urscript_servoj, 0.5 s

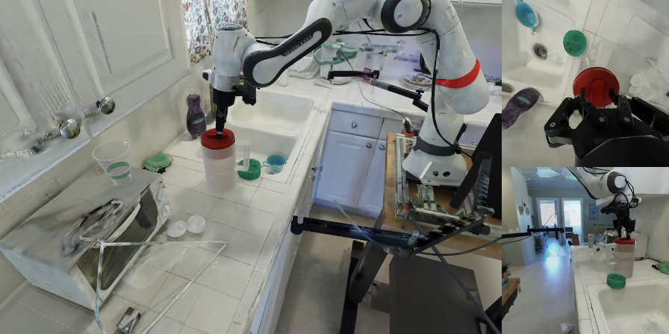R joints 5 37 18 -83 -14 128 7, 715 246 236, 14 5 -99, -31 95 1, 62. Camera 321 1041 780, 26 -74 -62, -94 -33 0
servoj([0.0850, 0.6490, 0.3142, -1.4547, -0.2358, 2.2411, 0.1246])
rq_move(76)

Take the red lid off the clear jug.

servoj([0.0977, 0.6583, 0.3012, -1.4549, -0.2494, 2.2767, 0.1641])
